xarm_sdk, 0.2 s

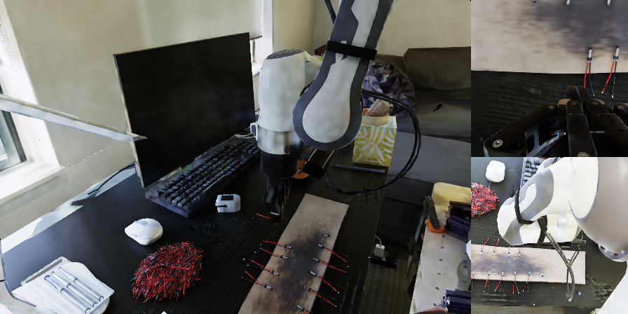R 413 78 64, 2 1 -100, -12 99 1, 4. Camera 158 611 497, 50 -75 -44, -84 -54 -5
arm.set_servo_cartesian([412.6, 77.9, 63.6, 179.7, 1.0, -173.0])
arm.set_gripper_position(42)

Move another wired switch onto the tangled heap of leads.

arm.set_servo_cartesian([439.3, 116.4, 61.9, 179.8, 0.8, -173.5])
arm.set_gripper_position(0)
